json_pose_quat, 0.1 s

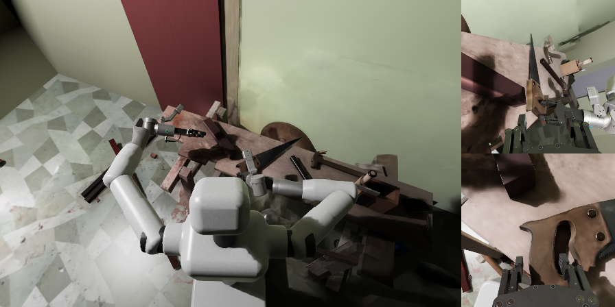R 409 -71 27, 61 21 -76, 32 -95 -1, 51. L 545 146 165, 8 -95 -29, -41 -30 86, 54. Camera -162 -29 1145, 52 3 -85, 4 -100 -1
{"right": {"position": [0.409, -0.071, 0.027], "rotation": [0.059, -0.926, -0.149, -0.341], "gripper": 0.051}, "left": {"position": [0.545, 0.146, 0.165], "rotation": [0.573, 0.792, -0.144, 0.156], "gripper": 0.054}}

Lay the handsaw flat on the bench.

{"right": {"position": [0.393, -0.079, 0.063], "rotation": [0.059, -0.925, -0.148, -0.344]}, "left": {"rotation": [0.572, 0.792, -0.144, 0.156]}}
